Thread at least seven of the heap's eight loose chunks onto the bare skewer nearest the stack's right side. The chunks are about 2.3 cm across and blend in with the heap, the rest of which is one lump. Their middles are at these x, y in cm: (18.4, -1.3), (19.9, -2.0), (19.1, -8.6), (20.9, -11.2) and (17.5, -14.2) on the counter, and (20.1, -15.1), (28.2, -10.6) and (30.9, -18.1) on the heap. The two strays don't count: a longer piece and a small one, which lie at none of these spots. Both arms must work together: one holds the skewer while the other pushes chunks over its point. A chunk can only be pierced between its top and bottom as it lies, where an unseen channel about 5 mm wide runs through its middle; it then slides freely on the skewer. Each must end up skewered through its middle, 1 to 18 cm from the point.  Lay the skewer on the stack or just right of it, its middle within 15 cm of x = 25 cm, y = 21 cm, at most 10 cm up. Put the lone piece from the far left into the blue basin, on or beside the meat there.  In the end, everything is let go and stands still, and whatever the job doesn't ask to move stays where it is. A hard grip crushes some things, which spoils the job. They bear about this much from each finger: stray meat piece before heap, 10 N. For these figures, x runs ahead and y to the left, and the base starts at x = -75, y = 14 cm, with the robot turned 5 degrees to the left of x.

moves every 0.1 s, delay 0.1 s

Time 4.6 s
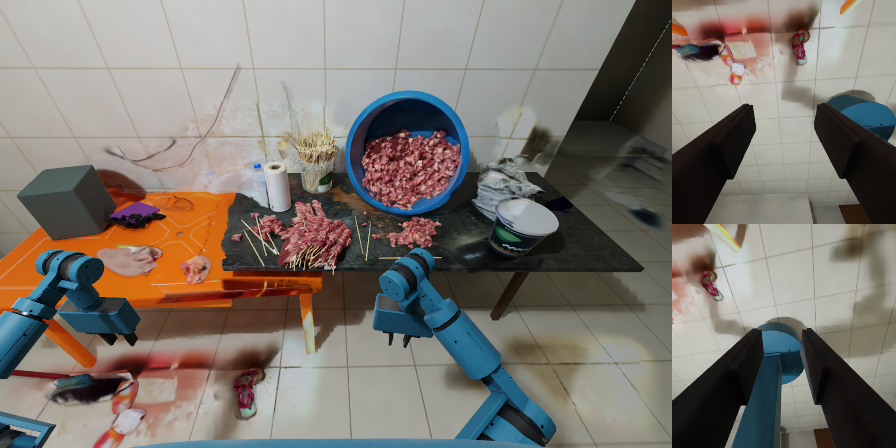C540 R542682347500600501599500485030e577639289 L360688351500600500600499497048e355634280 E500539

R502503497 L499498502
R501502498
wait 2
B505499500
B509497499
B514496499
B517495499
B518494499
B519494499
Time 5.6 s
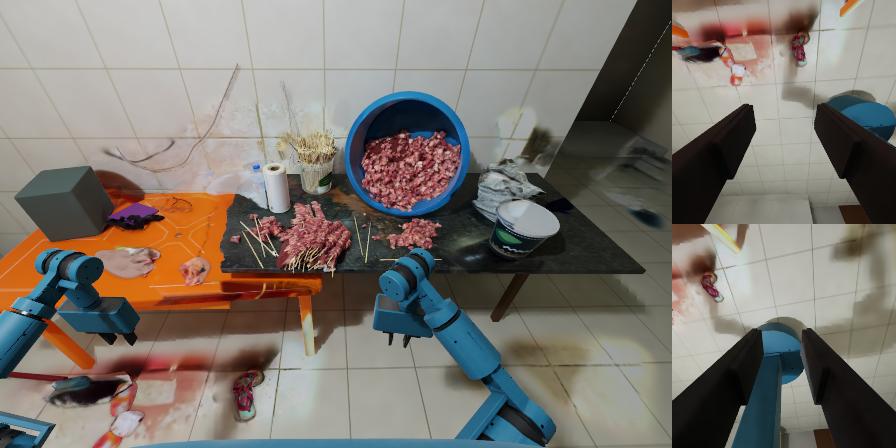C539 R541679350500600501599500486030e576636292 L358686353500600500600500498048e354631282 E500539

B519494499
B519494499
B519494499
B518494499
B518494499
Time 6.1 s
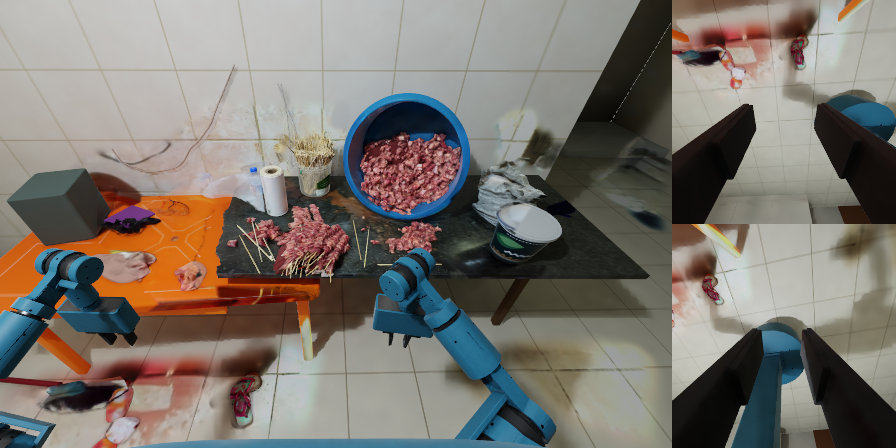C539 R538680349500600501599500485030e572637290 L355687354500600500600500496048e351632283 E500539

B518494499
B519494498
B519494498
B519494498
B519494498
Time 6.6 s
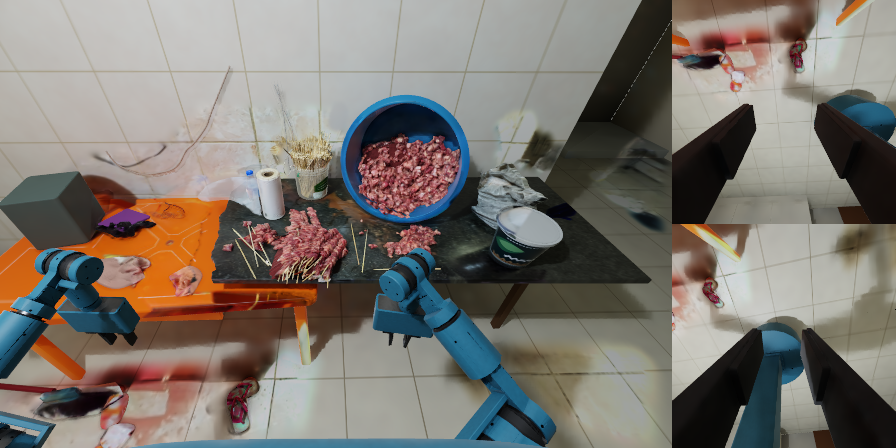C539 R543679348500600501599500485030e577636290 L360686353500600500600500497048e356631282 E500539

B518494499
B518494499
B518494499
B519494499
B519494499
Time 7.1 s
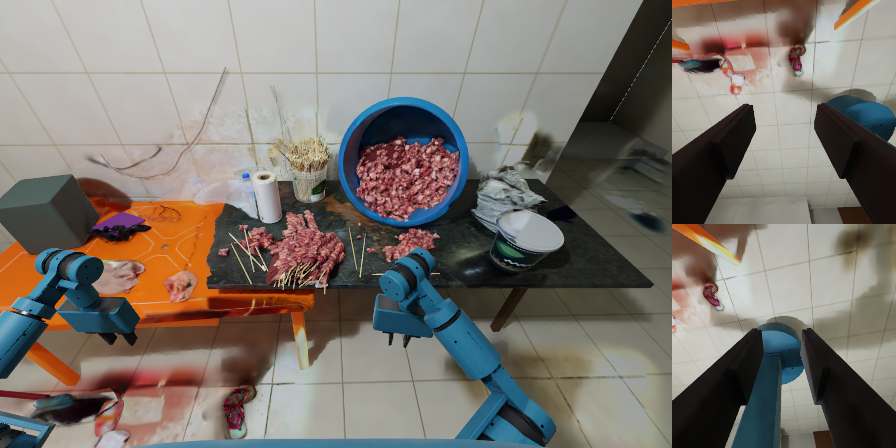C539 R544680347500600501599500486030e579637289 L362686350500600500600500498048e358632279 E500539

B519494498
B519494498
B518495498
B518495499
B518494499
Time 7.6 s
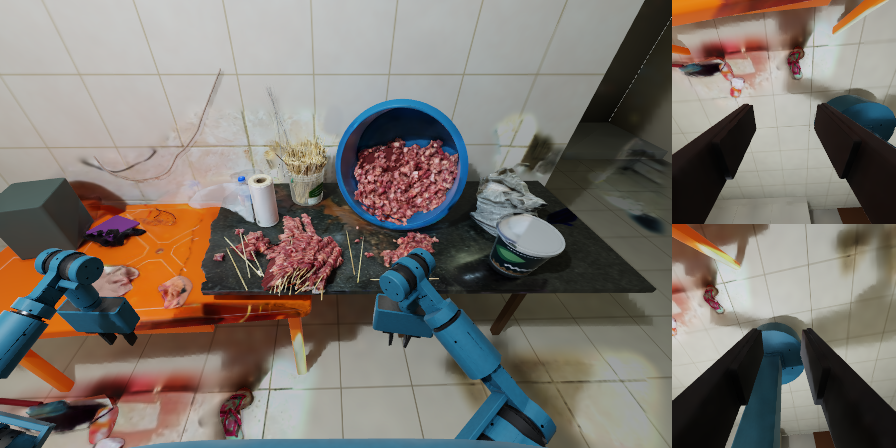C539 R541678348500600501599500484030e575636289 L358685354500600500600500496048e354630283 E500539

B518494499
B519494499
B519494498
B519494498
B519494499
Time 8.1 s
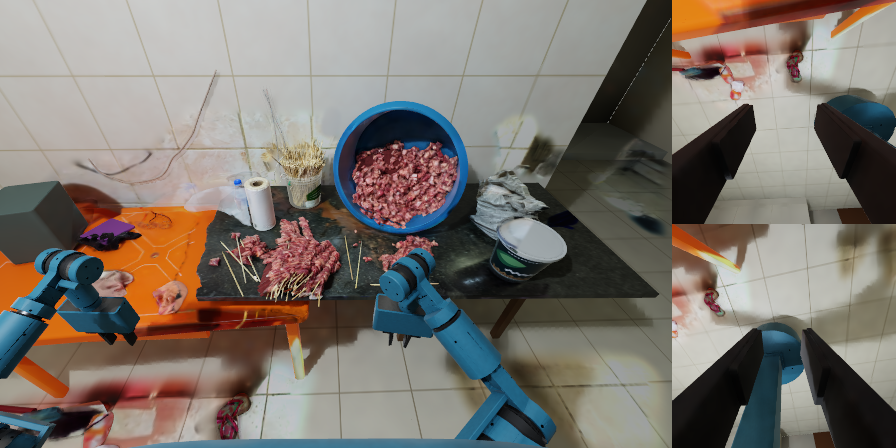C539 R542679349500600501599500486030e577636291 L359685352500600500600500498048e356631281 E500539

B519494499
B518494499
B518494498
B518494498
B519494499
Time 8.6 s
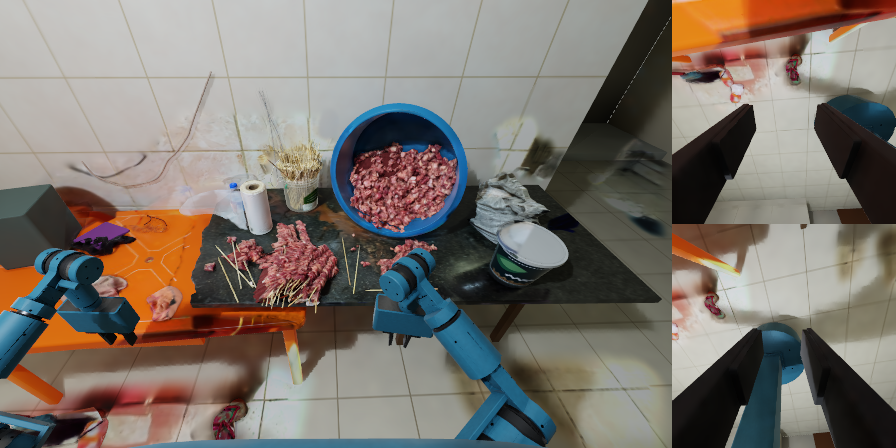C539 R539680348500600501599500485030e574637290 L356687351500600500600500497048e352632281 E500539

B519494499
B519494499
B519494498
B519494498
B519494498
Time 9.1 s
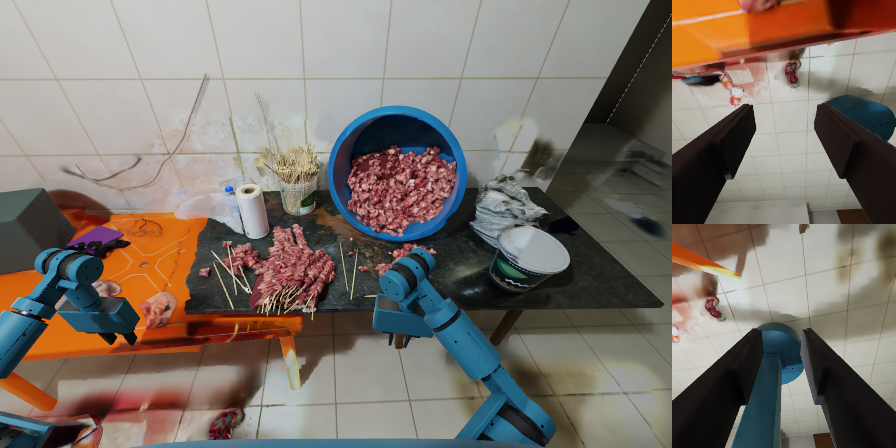C540 R540681349500600501599500485030e574638290 L357687353500600500600500497048e353633282 E500539

B518494499
B518494499
B518494499
B518494499
B519494498
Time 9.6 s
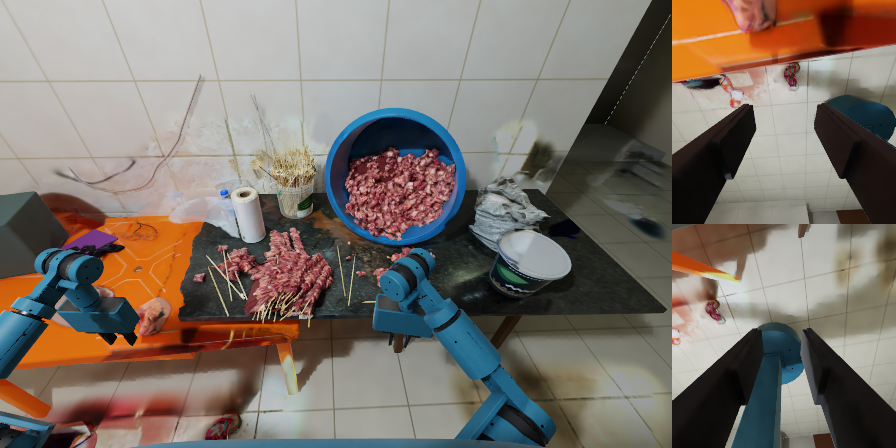C539 R547677347500600501599500485030e582634289 L364684351500600500600500497048e360629280 E500539

B519494498
B519494499
B519494499
B518494499
B518494498
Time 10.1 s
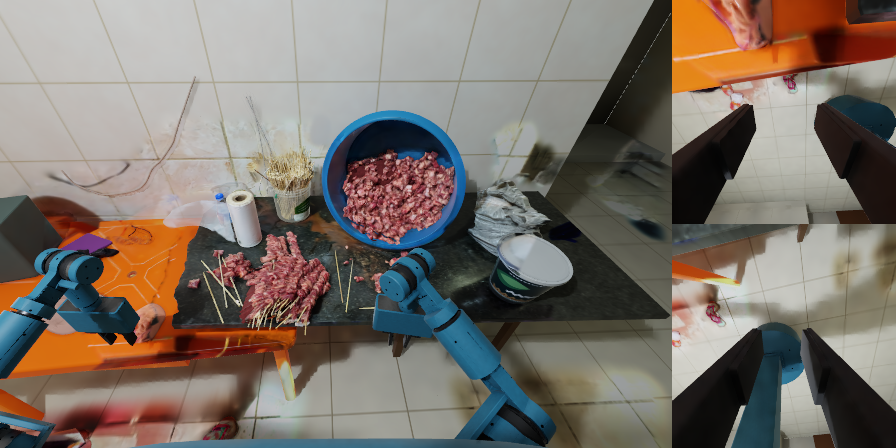C539 R539681347500600501599500485030e573638289 L356687351500600500600500497048e352633280 E500539

B518495498
B519495498
B519494499
B519494499
B519494499
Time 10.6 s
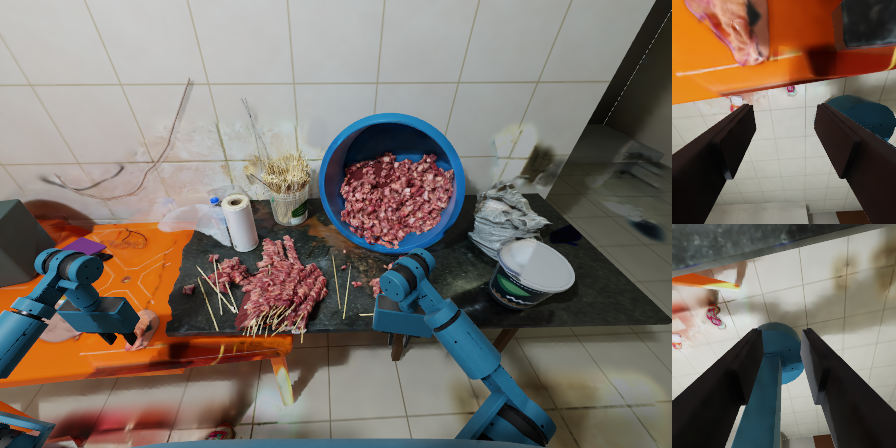C540 R542679349500600501599500485030e577636290 L360685353500600500600500497048e355630282 E500539

B518494498
B518494498
B518494499
B519494499
B519494499
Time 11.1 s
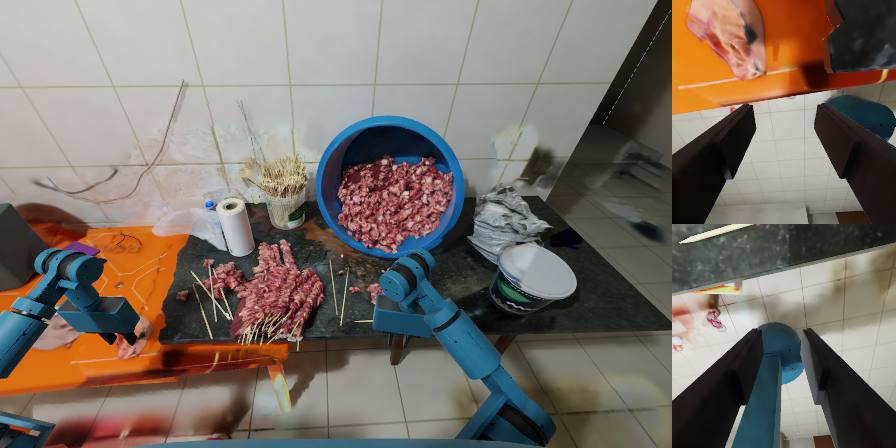C540 R539683349500600501599500485030e573640290 L356689354500600500600500497048e352635283 E500539

B519494499
B519494498
B519494498
B519494498
B518494498
